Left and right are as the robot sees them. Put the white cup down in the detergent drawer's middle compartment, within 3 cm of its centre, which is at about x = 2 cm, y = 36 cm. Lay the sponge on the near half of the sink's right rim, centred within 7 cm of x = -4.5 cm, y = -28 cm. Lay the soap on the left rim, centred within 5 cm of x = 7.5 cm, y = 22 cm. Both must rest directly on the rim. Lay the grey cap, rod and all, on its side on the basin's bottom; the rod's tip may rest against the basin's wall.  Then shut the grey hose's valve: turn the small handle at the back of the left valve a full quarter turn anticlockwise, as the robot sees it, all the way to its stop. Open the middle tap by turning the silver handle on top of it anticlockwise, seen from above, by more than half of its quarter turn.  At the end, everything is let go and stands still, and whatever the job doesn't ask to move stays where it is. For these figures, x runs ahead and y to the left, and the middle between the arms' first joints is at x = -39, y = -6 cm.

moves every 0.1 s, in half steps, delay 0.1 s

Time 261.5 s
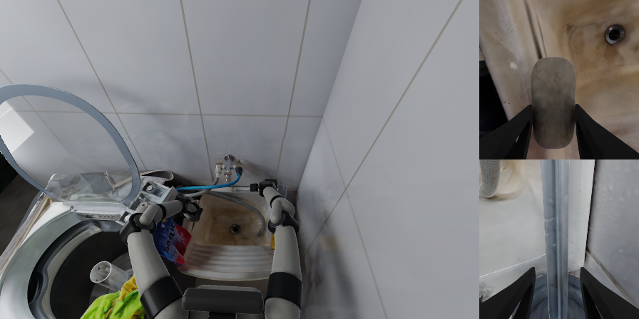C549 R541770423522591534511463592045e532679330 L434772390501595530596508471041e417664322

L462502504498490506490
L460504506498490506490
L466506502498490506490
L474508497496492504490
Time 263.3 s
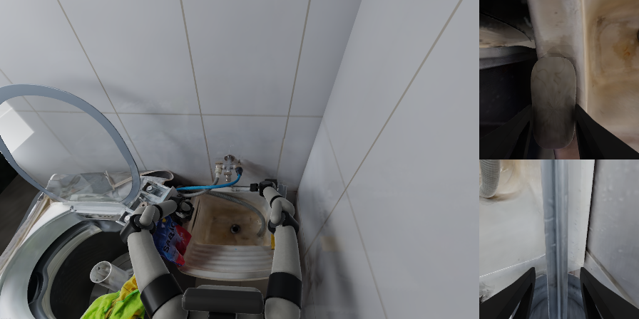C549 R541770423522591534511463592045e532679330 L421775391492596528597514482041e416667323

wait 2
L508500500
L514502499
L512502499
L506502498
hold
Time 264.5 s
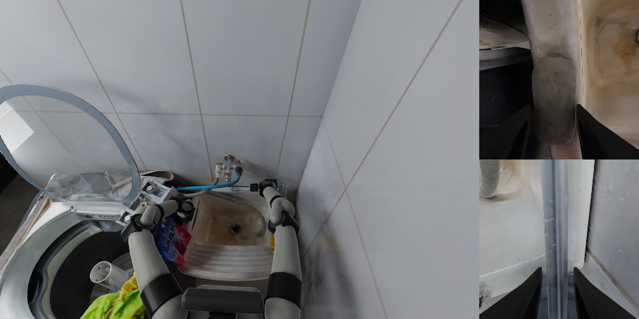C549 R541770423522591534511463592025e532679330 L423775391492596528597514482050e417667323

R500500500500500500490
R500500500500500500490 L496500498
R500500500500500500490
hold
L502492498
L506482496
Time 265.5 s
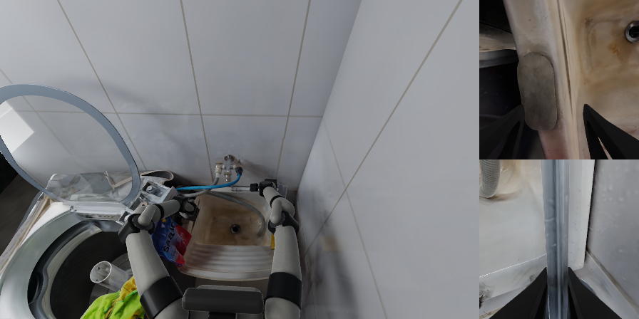C549 R541770423522591534511463592018e532679330 L429770389494595530596515474058e417663321

L533482482504522500500
R500478492496498492490 L531484476506524496500
R497454484491494484490 L536486460508532496500
R496460492495494488490 L528492464502522496500
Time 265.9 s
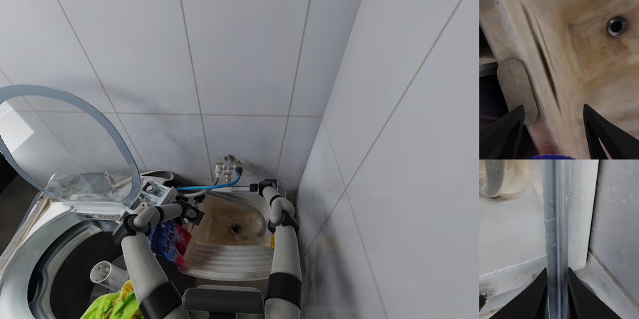C549 R540769421523592531510466593018e531678330 L437766384500593536589516457058e416657317

R498474492495494482490 L519474473506518494500
R495492476487494475490 L516454467512524491500
R487498477487494479490 L516460465510520491500e465476450
R479496485491492482490 L505450484510514491500e461482448
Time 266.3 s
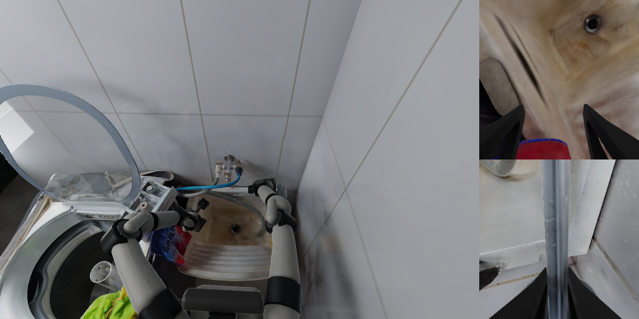C549 R539765418534591526502472596018e528674329 L442761376510592539581515443058e413652310

R489498483491494476490 L501436488511514489500
R489504479489496475490 L497426486511514487500
R485504489493496486490e492506502 L496452494508508494500
R485506487493496486490e494510504 L494452504508506494500e472498455
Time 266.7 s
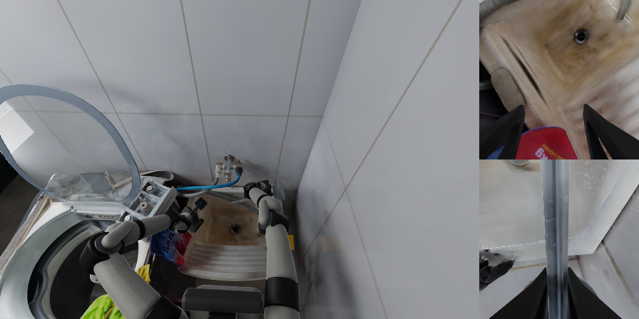C549 R536765415545587521494479598018e523675330 L443750374520587544576514437058e406647298

R495514476491500480490 L498442504507510490500e467500448
R486522471489498475490 L490426509511508485500
R477520479491496484490 L488452505508504492500
R477516481495496484490 L494452508508506492500
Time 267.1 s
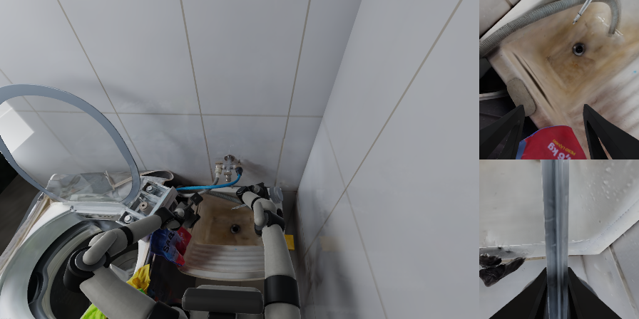C549 R532767410555582517491486599018e520678330 L442738375528583549574514434058e402646289

R487516477495498478490e484524503 L501440514507510490500
R476524469493498474490e480534503 L495422524513510487500
R475524473493498486490 L497444520510506491500e485504473
R466530468497498488490 L491452527510506491500e487508485
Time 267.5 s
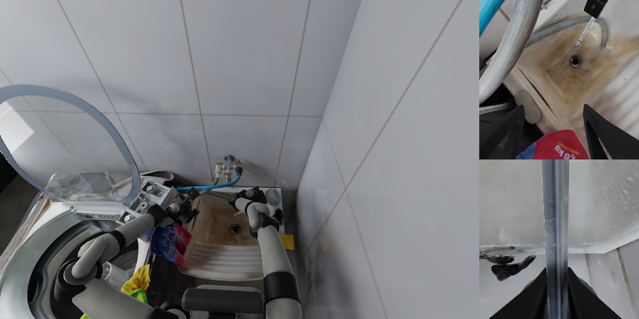C549 R530769406567573515488491599018e515683330 L443727378537577551570513430058e400645283

R468530460501500482490 L496454530507508490500
R459540452499498478490 L496444536509510487500
R466534466497496488490 L498456528510506491500
R470530468506498496490e502528502 L502466532508506492500
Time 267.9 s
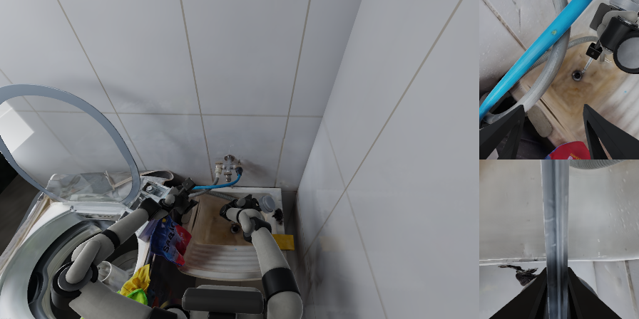C549 R522776398574566514487494599018e510689330 L443717384545571554567512427058e399646281

R476528463514502495490e508530502 L506466546507508490500
R471548445510504497490 L509454560511510487500
R478544455 L512472535508510492500
R472534467508500506490 L512486537506508492500
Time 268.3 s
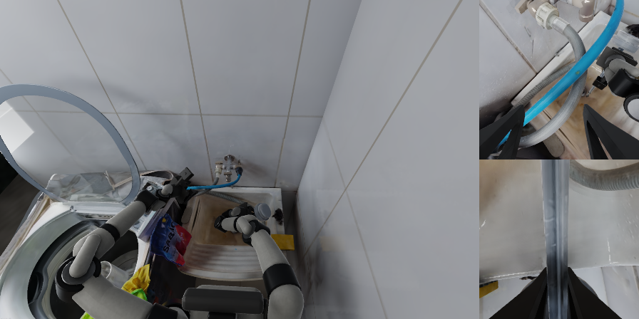C549 R517782391576563517489487599018e510695330 L444709393553564556564513424058e400646285

R472532467517502511490 L517484555507510490500
R468544458517502515490 L522476567509512487500
R484538465509502510490 L518488539504508494500
R493532480507504510490 L518500539504508494500
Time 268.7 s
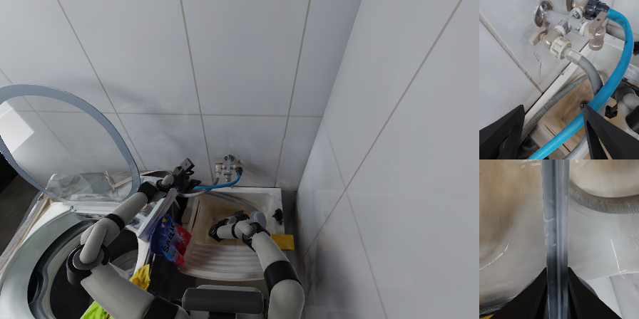C549 R511788384571566523491477597018e510700329 L447704403560556556560514421058e401648293

R491530488513506515490 L523496555507510490500
R485534485515506519490 L530496568509510487500
R493532480505504512490 L522504539504508494500
R499530490505506512490 L522506539504508494500
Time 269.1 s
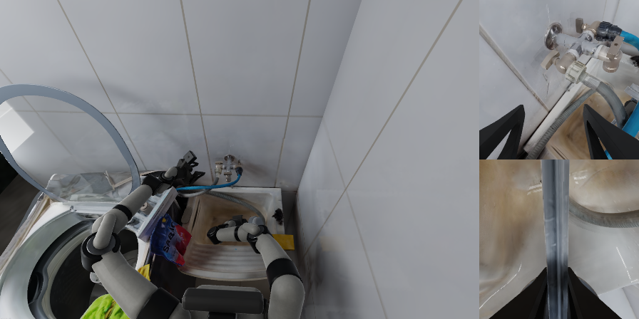C549 R507794382564572525498469595018e515706330 L451703414567549556557514419058e404652303

R494534498509506518490 L525500555508510492500
R494540496511506519490 L532502566511510487500
R501534488505506512490 L528512537504508492500
R498542500507508516490 L511516511
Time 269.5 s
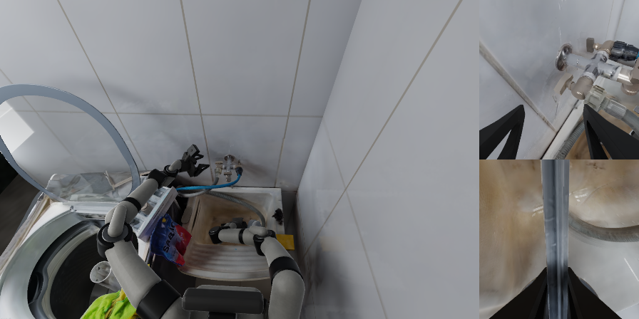C549 R505800382556578527506464593018e520713329 L456702424573541555554516417058e407656312

R489556513511510527490
R489574513510512532490 L494498502
R494582508506512532490e511544483
R498554506505508520490e500518494
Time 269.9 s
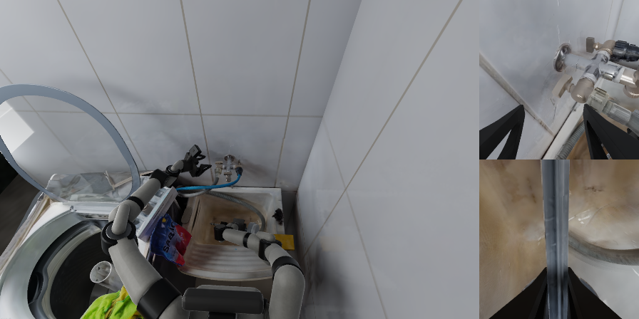C549 R501811385542586529520460589018e524722326 L458703425573541554553515417058e408658314

R496548506501508518490
R487558519501508524490
R489560513499508522490
R486558503497502518490
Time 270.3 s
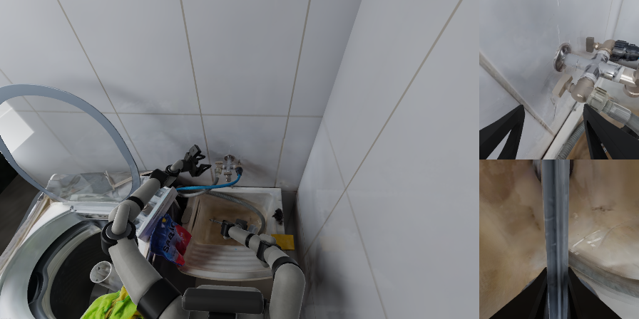C549 R501822389530591528533463587018e522726325 L457703425574541554553515416058e408658314

R478552505495498518490
R480546503493498516490
R486526499496500508490
R484520495496498504490
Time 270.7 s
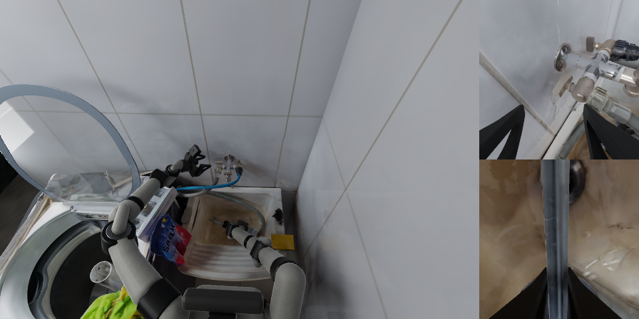C549 R500832390520595525537469588018e517727325 L457703425573541554553515416058e408658314

R484524497496494506490
R488526493494494504490
R493520490
R491516490
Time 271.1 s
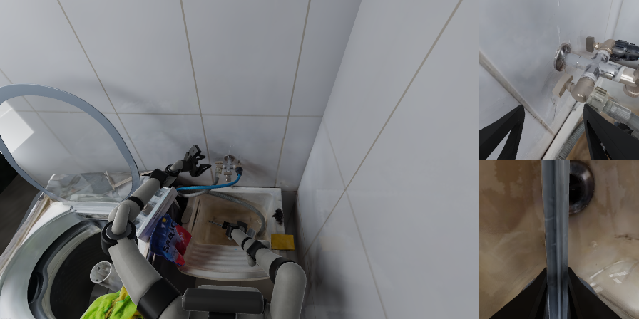C549 R498836391517596524535472589018e514728324 L457703425573541554553515416058e408658314

R490514495498498504490
R488514499
R492514500
R492516496498498502490
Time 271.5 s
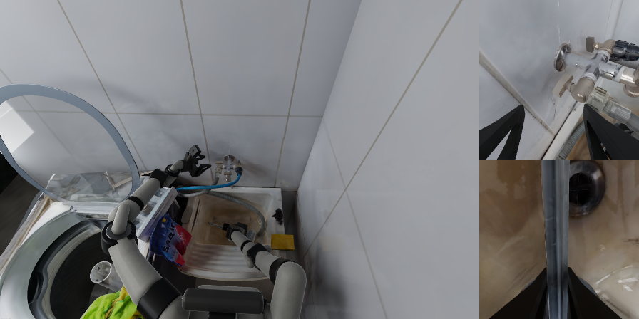C549 R498839390516596523535473590018e514732323 L457703425573541554553515416058e408658314

R488512495
R490502501
R490498505
R492496506
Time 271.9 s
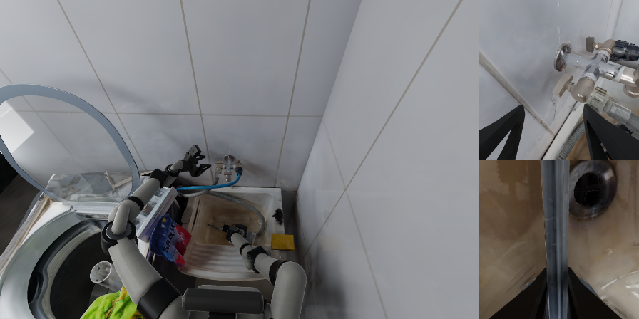C549 R498841389515597521534475591018e513735321 L457703425573541554553515416058e408658314

R494498504
R494498502
R496498502
hold
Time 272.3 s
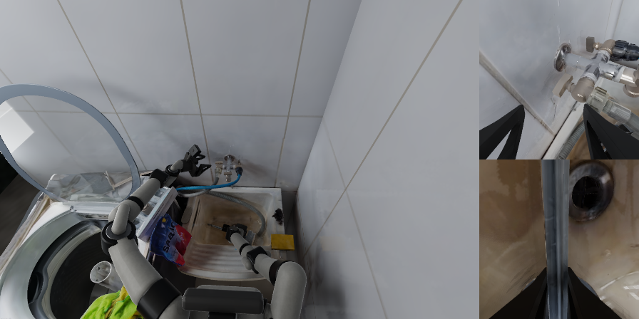C549 R497841389515596522534474590018e513735320 L457703425573541554553515416058e408658314

hold
Re509522481
Re510544463
R506504496
R505512484
R506506492
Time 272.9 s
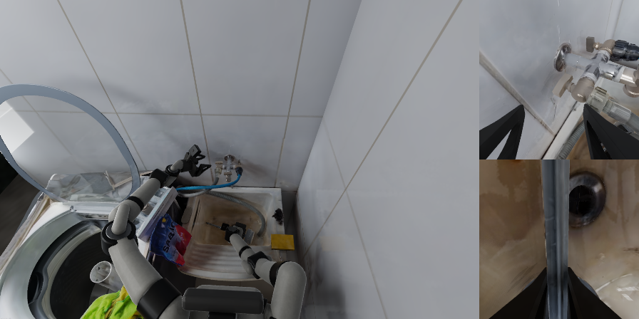C549 R496840390514597522534474591018e514739317 L457703425573541554553515416058e408658314

R502496504
R500496504
hold
R504502496
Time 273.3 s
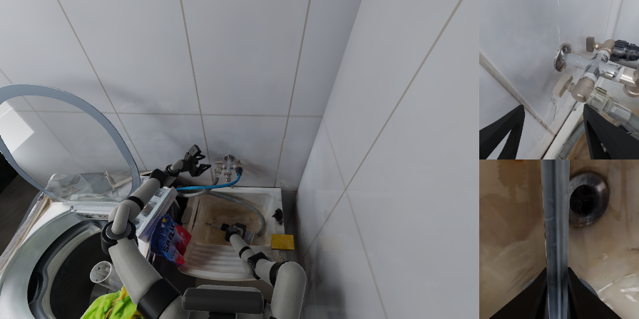C549 R495840390514597522534474590018e514740317 L457703425573541554553515416058e408658314

hold
hold
hold
hold
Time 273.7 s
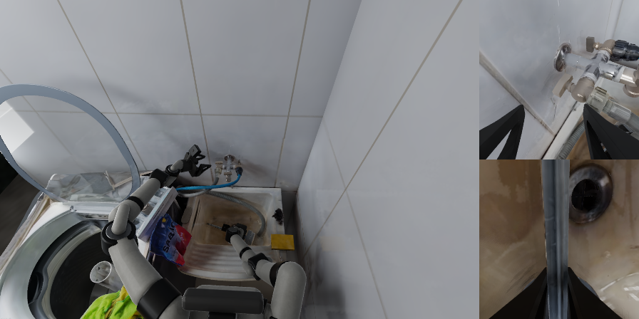C549 R497841389514597522535475590018e514740316 L457703425573541554553515416058e408658314

R498498502500500500532 L500500500500500500460
R498500500500500500532 L500500500500500500460
R498500500500498500524 L500500500500500500460
R498500500500500500505 L500500500500500500477
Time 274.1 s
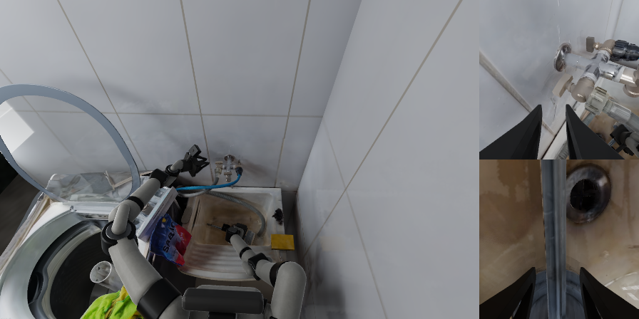C549 R497841390514596522534474590047e514740316 L457703425573541554553515416013e408658314

hold
hold
hold
hold
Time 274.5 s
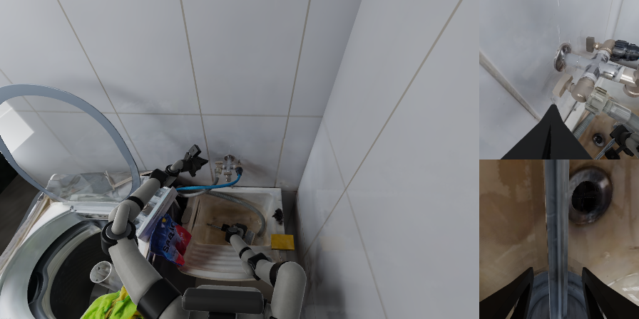C549 R496841389514597522534475590049e514740316 L457703425573541554553515416000e408658314

R496486502 L515510511
R488474503 L529520524
R488450503 L542526532
R500436500 L542536530
R512458499 L523526519
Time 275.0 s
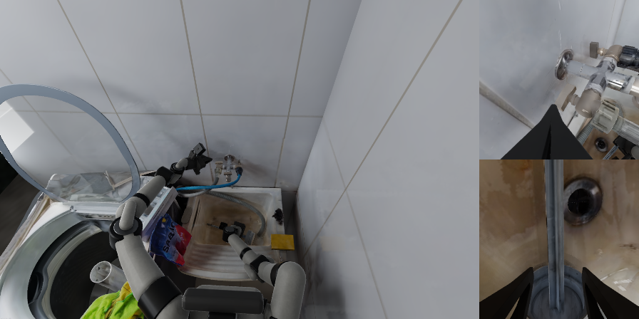C549 R493833389514597522534475591049e518742314 L463705430574541553552515416000e411660318

R524458501 L511518509
R524446491494500498500 L502516506
R524430497492498500500 L500518506
R520450507 L504516504
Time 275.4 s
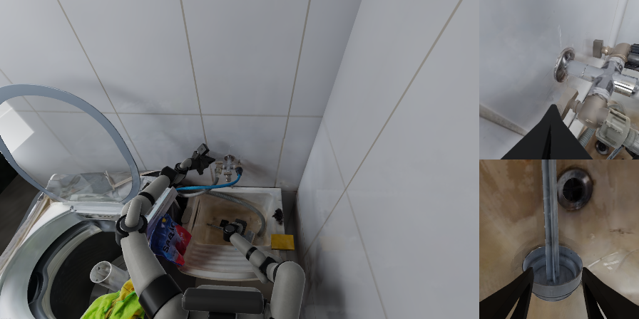C549 R496823388514597519534477591049e527742313 L465708431574542553552515416000e413662321

R524454503496500498500 L502514502
R526448491490500499500 L500512502
R530434494488500499500 L500516500
R525446509 L500514500
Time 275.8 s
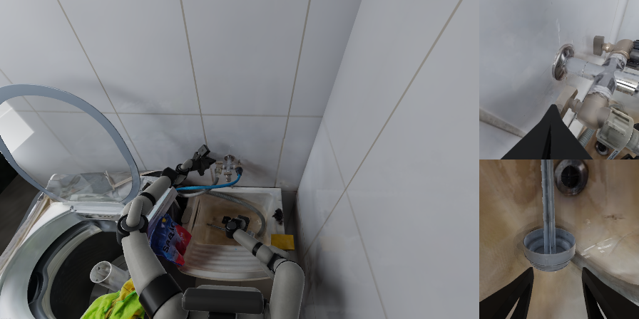C549 R500812388515598514534482592049e535737316 L465710432574542553552515416000e413663321

R522450501494498498500 L500516500
R523448487488498499500 L500518498
R534434492490500497500 L500524498
R524446505 L500524498
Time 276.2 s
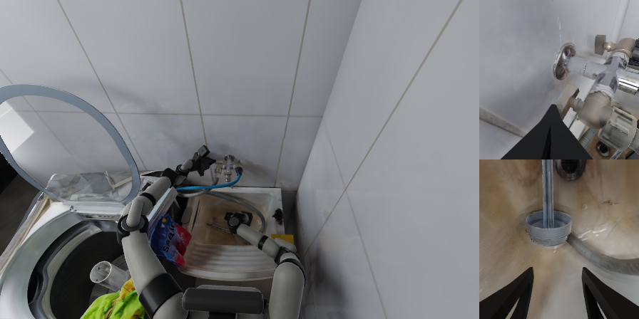C549 R505802387516598508533487593049e542729320 L465711432574541554553515416000e413664322

R522452499496498498500 L502526496
R527450487492498498500 L502528494
R538434490494498496500 L504528494
R528448500 L506524494
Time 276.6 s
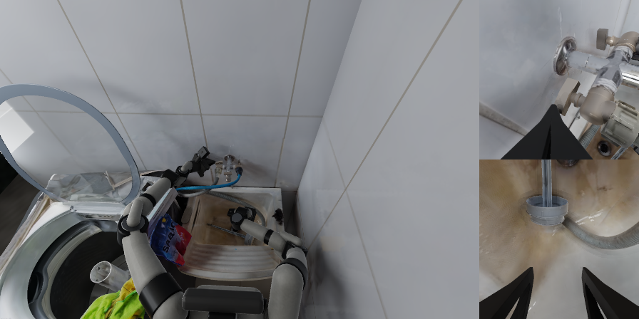C549 R510791387517598505532489594049e548721323 L464713432573541555553516417000e413665322

R524454493496500498500 L510522493
R525450483494500498500e527430511 L514522493
R531438486496500496500e529418510 L516522493
R526442505504500494500 L518522493
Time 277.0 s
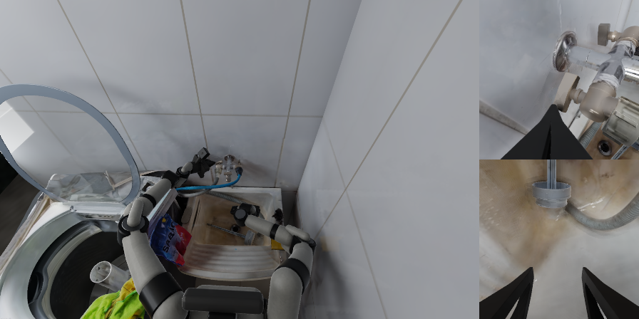C549 R514781384518598502531493595049e554710324 L464714432573541555554516417000e413665322

R518456495500502496500 L520518493
R511470479494502498500 L522516493
R513472481496502496500 L522512493
R512470491e502452504 L524512493
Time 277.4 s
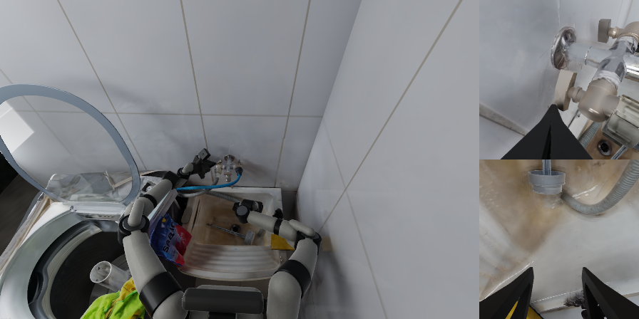C549 R518772384521598502532491594049e556701325 L465716432572541555554516417000e413666322

R507478488498502498500e500456504 L524510493
R510478493 L524510493
R508480496 L522508493
R505488490496500498500 L522508493
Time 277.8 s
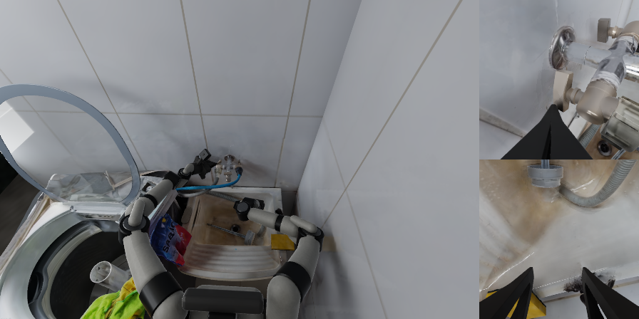C549 R519767383522597503533490594049e557694325 L466716432572541555554516417000e413666323

R505488488 L522508493
R505488490 L520506495
R506492492 L516504495
R503498490e498482500 L512502497
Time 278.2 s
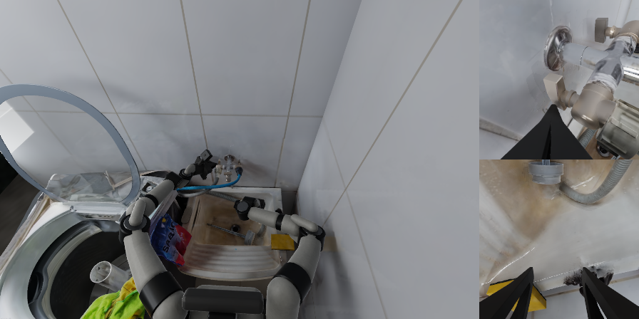C549 R519765383523597502533490594049e557692325 L467717431572542555554515417000e414666323

R501502490e496484502 L508500498
R504498500 L508500498
R506498502 L508500498
R504500500 L508500498
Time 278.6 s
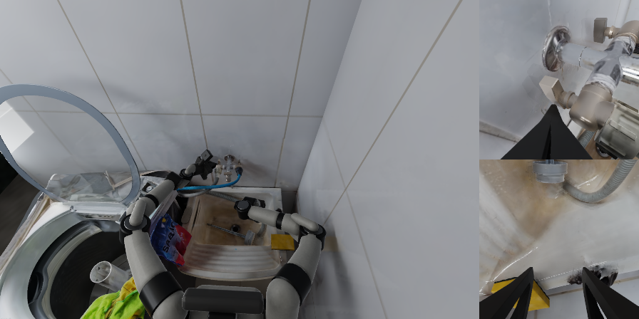C549 R519765381522597500533492594049e557690325 L467717431573542555554515417000e414666323

L508500498
L508500498
L506500498
L508500498
L508500498
L508500498
L508500498
L508500498
L492490498
L476480499
L468460498498506502500
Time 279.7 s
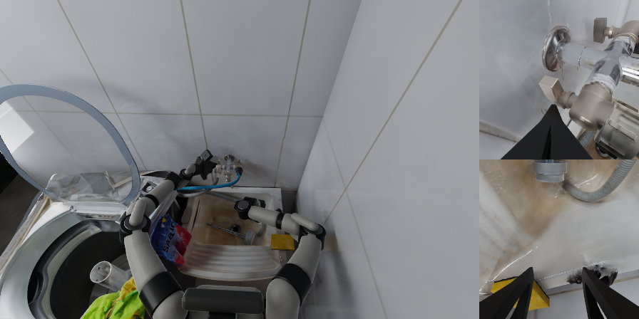C549 R520765381523597500533492594049e557689325 L467717431573542554553515417000e414666323

L462438502496510506500
L474422497493514510500
L487418491491518513500
L511450473487522515500
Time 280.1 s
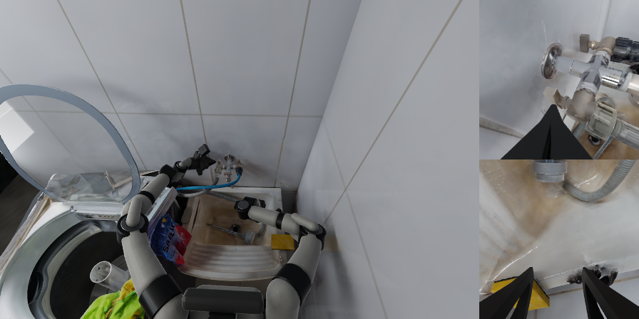C549 R520765381523597500533492594049e557689325 L466707428577547543542512410000e415661321

L522474465485524517500
L528486458483526517500
L528488458483524515500
L518498467487518513500
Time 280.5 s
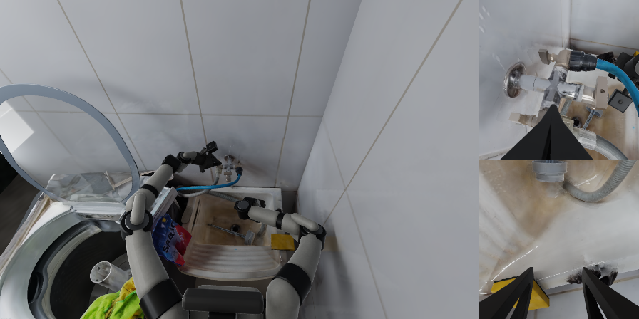C549 R520765381523597500533492594049e557689325 L474703419578559520522504402000e420656321

L513504475491514511500
L495520488494504506500
L486528497
L478526493500494502500
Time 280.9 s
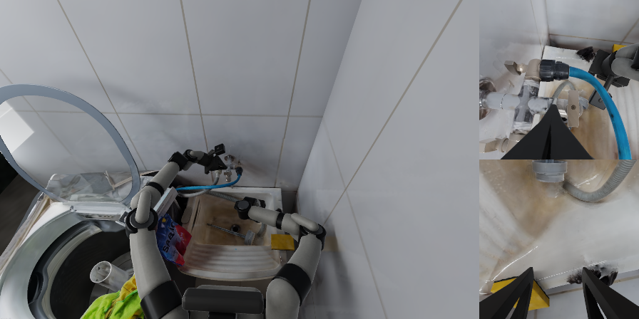C549 R520765381523597500533492594049e557689325 L480704413576564508511500401000e423655322

L479518489500494500500
L477504489502494500500
L479500487
L481500491
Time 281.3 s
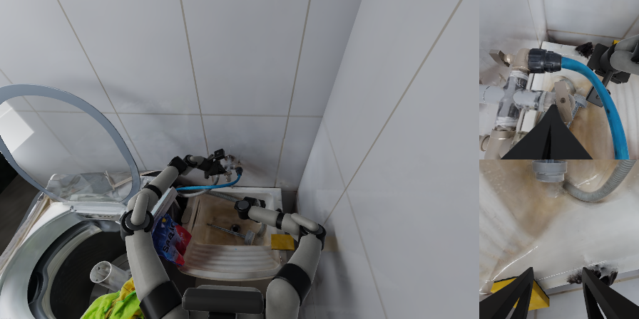C549 R520765381523597500533492594049e557689325 L479708411576565509512500401000e420655320

L485500489
L489498489
L491498488
L495498488
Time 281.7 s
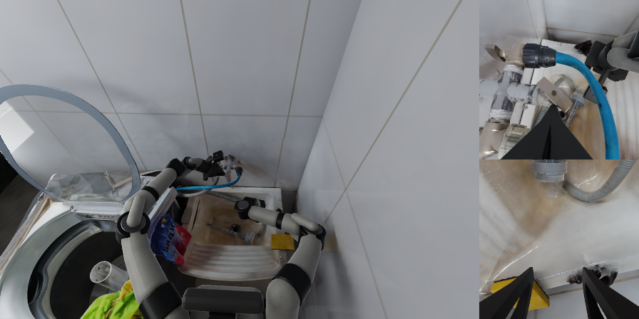C549 R520765381523597500533492594049e557689325 L478708408575565510513501401000e418654318

L497498488
L497496490
L494496496
L490496503
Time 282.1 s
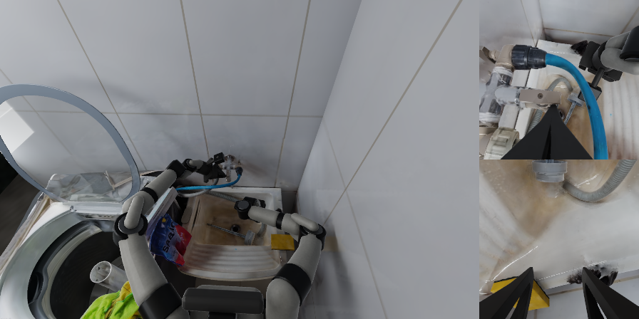C549 R520765381523597500533492594049e557689325 L479709406575565509512500401000e417653317

L490496505
L490496505
L490496505
L492496504
L492496504
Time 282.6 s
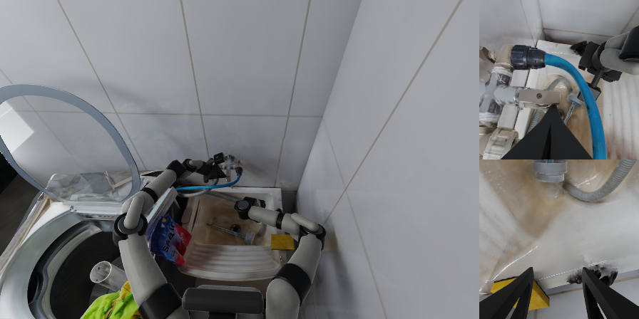C549 R520765381523597500533492594049e557689325 L479709406576565509512500401000e417653317

L494496502
L494496502
L494500502
L496502502
